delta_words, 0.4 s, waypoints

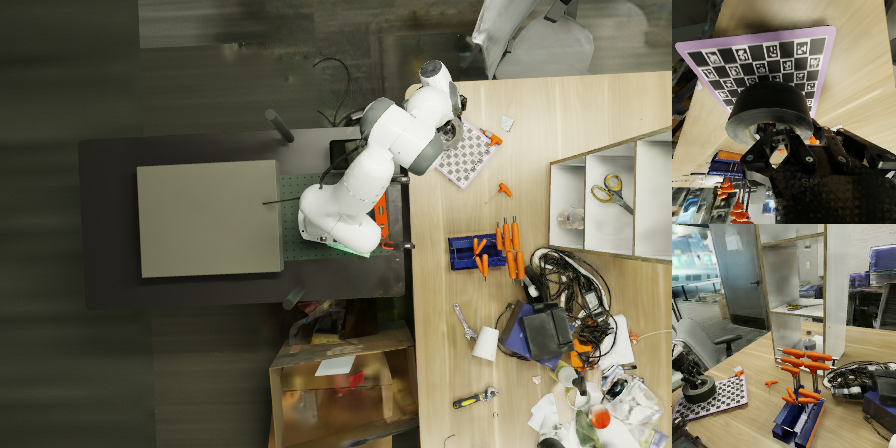R 350 1925 343, 36 88 -32, 70 -2 71, 31. Camera 1996, -4 100 -1, 100 4 0

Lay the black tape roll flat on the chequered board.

R left 2 down 20 near 4 tipnear 1 cw 2 tipright 1 close 30
